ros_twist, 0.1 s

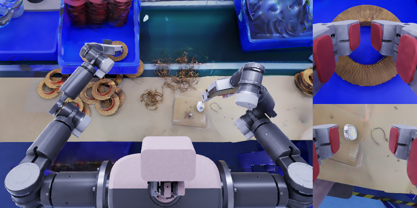R 416 -247 171, 20 4 -98, 17 -98 0, 78. L 744 250 79, 58 -10 -81, -17 -99 0, 23. Camera -12 22 1194, 36 0 -93, 0 -100 0

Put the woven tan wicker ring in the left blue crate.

right_twist: {linear: {x: 0.000, y: 0.000, z: 0.000}, angular: {x: 0.00, y: 0.00, z: 0.00}}
right_gripper: {position: 0.078}
left_twist: {linear: {x: 0.000, y: 0.000, z: 0.000}, angular: {x: 0.00, y: 0.00, z: 0.00}}
left_gripper: {position: 0.032}
